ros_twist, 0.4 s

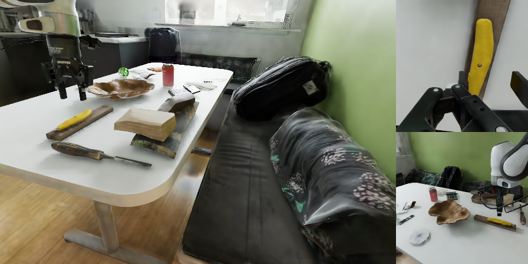R 460 61 97, -9 -5 -99, 46 -89 0, 60. Camera 181 -561 302, 76 46 -47, 54 -84 6

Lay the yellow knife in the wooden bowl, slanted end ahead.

twist: {linear: {x: -0.007, y: -0.006, z: -0.084}, angular: {x: 0.01, y: 0.02, z: -0.01}}
gripper: {position: 0.060}
